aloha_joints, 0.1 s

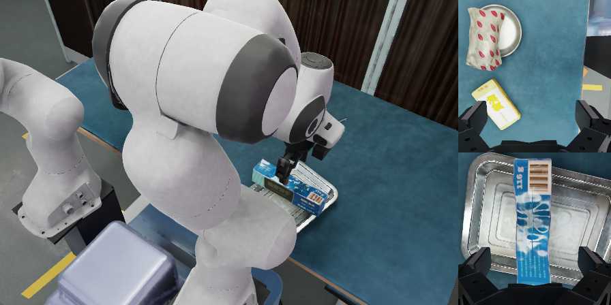R joints 1 -23 1 -171 2 148 47, 313 -238 120, 0 0 -100, -100 2 0, 85. L joints -1 -40 1 -153 1 112 45, 329 252 304, -1 1 -100, -100 1 1, 85. Camera -306 -473 909, 55 38 -75, 57 -82 0
[-0.009, -0.703, 0.015, -2.663, 0.017, 1.947, 0.786, 1.00, 0.021, -0.404, 0.023, -2.986, 0.027, 2.581, 0.824, 1.00]

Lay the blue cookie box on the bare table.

[-0.009, -0.703, 0.015, -2.663, 0.017, 1.947, 0.786, 1.00, 0.024, -0.321, 0.026, -2.995, 0.030, 2.673, 0.827, 1.00]
